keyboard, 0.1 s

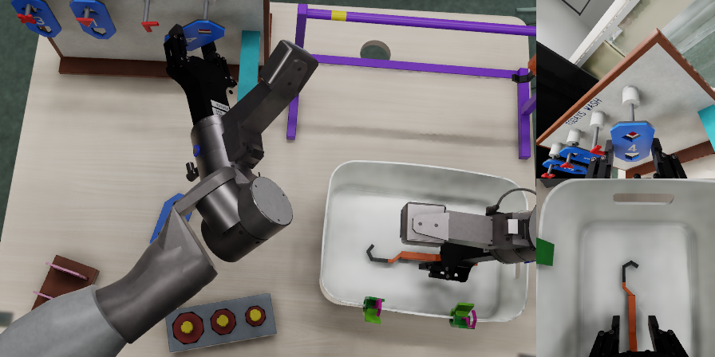R 226 917 165, -40 91 6, 12 -1 99, 34. L -94 749 400, -24 26 93, 70 71 -2, 44. Camera 975, 0 96 28, 100 0 0

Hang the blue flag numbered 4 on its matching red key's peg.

L> f1 w1 x11
